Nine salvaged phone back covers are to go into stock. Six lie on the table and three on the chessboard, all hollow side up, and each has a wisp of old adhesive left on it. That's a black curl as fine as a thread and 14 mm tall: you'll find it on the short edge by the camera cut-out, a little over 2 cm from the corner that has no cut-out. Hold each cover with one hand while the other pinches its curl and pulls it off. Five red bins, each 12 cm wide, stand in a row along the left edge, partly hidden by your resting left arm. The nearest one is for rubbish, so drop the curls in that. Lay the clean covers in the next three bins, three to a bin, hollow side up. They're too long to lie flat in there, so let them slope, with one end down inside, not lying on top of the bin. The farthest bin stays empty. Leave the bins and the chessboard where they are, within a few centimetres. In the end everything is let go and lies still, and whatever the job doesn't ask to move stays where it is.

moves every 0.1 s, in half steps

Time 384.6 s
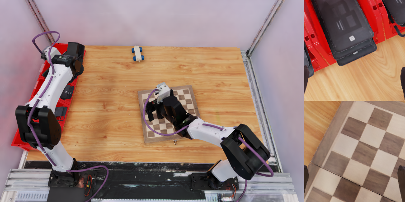C561 R505723371451544575585504552092 L402702392434565538549500587091

L501504501
hold
hold
hold
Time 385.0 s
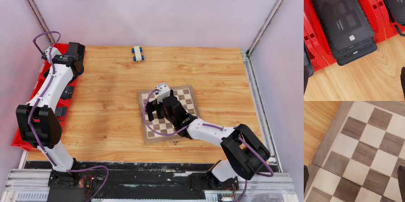C561 R505723371451544575585504552092 L402702392434565537549500587091

hold
hold
hold
hold
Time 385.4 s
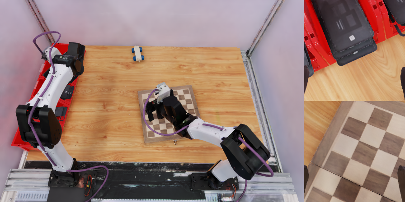C561 R505723371451544575585504552092 L402702392434565537549500587091

hold
hold
hold
hold
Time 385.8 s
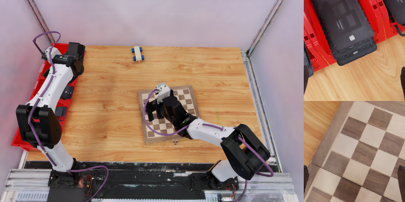C561 R505723371451544575585504552092 L402702392434565537549500587091

done
